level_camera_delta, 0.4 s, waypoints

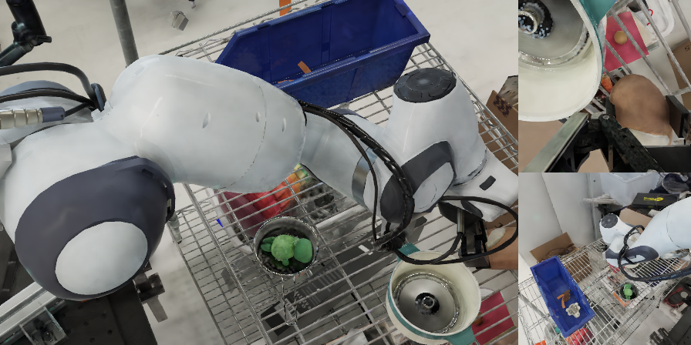R 331 874 413, 42 89 -17, 16 11 98, 52. Camera 904, 0 85 53, 100 0 0

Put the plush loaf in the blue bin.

R485469504498499504460
